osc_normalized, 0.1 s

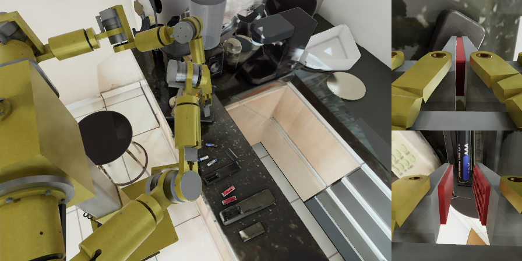R 438 106 43, -13 43 -89, -56 -78 -29, 17. L 558 44 31, -2 -41 -91, -5 -91 41, 0. Camera 269 -454 811, 23 48 -85, 90 -43 0

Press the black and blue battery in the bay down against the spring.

[-0.001, -0.006, 0.028, 0.001, -0.038, 0.003, 0.38, 0.000, 0.000, 0.000, 0.000, 0.000, 0.000, 1.00]
